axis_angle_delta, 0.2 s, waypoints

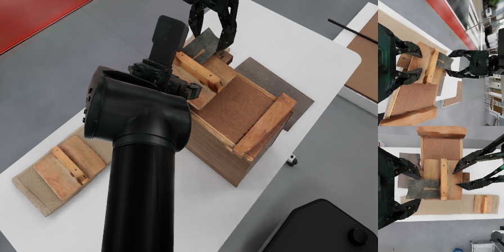R 588 -61 246, 5 14 -99, 100 2 5, 64. L 546 71 244, 25 -68 -69, -95 -30 -5, 37. Camera 234 389 780, 36 -38 -85, -73 -68 0

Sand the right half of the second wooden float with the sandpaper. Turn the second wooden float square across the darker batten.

right position: -0.4 0.2 0.4; rotation: -0.75 -0.18 -0.63 0.9; gripper: 5.3
left position: -0.1 0.1 -0.3; rotation: 0.44 0.82 0.36 0.5; gripper: 3.8
